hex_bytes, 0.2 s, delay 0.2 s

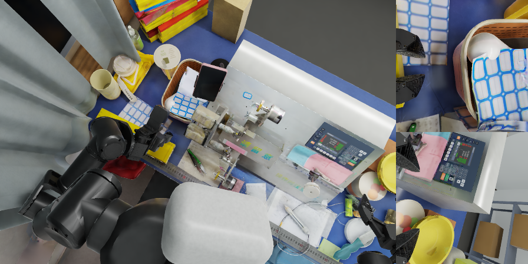R 550 896 -34, 10 59 81, 99 -2 -10, 92. L -127 1092 196, 24 91 34, 83 -1 -55, 26. Camera 1118, 0 98 17, 100 0 0

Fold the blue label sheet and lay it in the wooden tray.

8008008008008008000007ED800830800800800B73
